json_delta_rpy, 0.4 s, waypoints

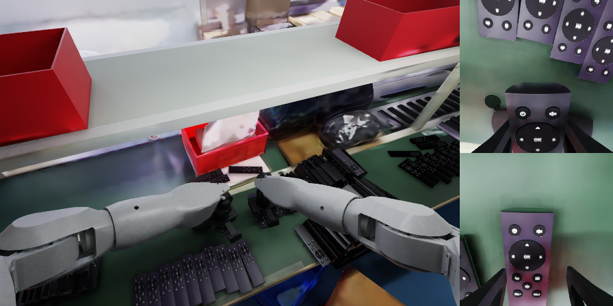R 630 -72 35, -2 -1 -100, -30 95 0, 55. L 549 88 93, 3 -1 -100, -51 86 -2, 42. Base. Camera 159 62 906, 69 0 -73, 0 -100 0

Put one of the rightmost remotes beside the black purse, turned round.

{"right": {"position": {"x": -8.4, "y": -24.9, "z": 39.3}, "rotation": {"roll": 0.5, "pitch": -0.8, "yaw": -1.0}, "grip": 0.62}, "left": {"position": {"x": 17.7, "y": -28.6, "z": -1.6}, "rotation": {"roll": 1.0, "pitch": -0.1, "yaw": -7.8}, "grip": 0.00}, "base": {"forward": -0.1, "left": -0.2, "turn_left": 0.0}}
